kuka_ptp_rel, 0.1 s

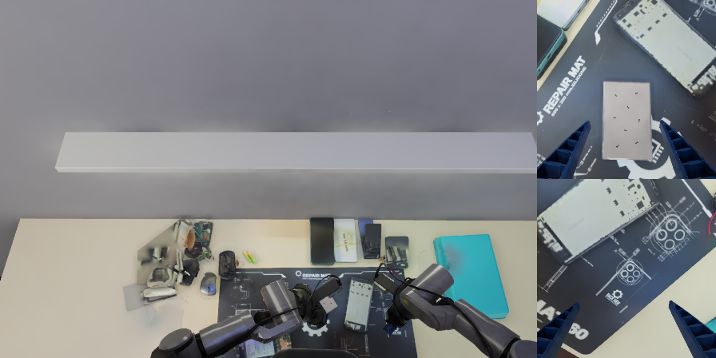R joints -47 -73 64 -98 108 -64 85, 330 -326 73, 0 0 -100, 72 -70 0, 101. L joints -42 14 -55 -84 -148 -61 -97, 363 -95 41, 27 -41 -87, -83 -55 0, 74. Camera 63 22 1362, 48 3 -87, 3 -100 -2

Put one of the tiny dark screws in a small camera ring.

L: PTP_REL {A1 1.14, A2 2.15, A3 0.14, A4 -2.65, A5 -0.23, A6 -0.56, A7 -0.97}
L: GRIP(75.7)
